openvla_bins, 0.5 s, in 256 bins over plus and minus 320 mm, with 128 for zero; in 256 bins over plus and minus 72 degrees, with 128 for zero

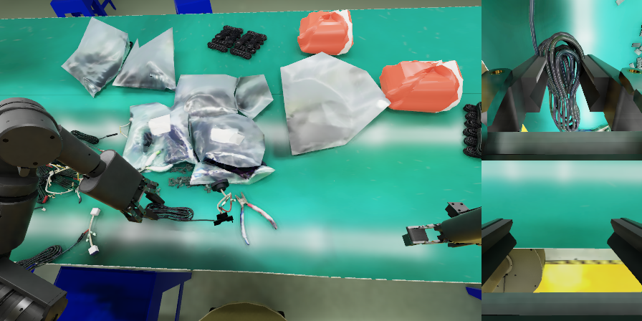R 418 182 483, 3 50 87, 100 1 -4, 78. L -230 129 578, 24 56 79, 21 -83 52, 29. Camera 635, -4 -50 -86

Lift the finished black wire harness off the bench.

128 128 128 128 128 128 255 182 135 116 131 124 121 0
